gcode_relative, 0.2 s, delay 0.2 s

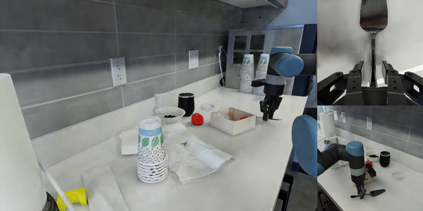R 410 -357 32, 4 -1 -100, -14 -99 0, 30. Camera 80 529 368, 75 -58 -31, -62 -78 -4

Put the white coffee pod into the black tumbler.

G91 G1 X-0.1 Y0.3 Z6.4 A0.0 B0.0 C0.0 S30.1
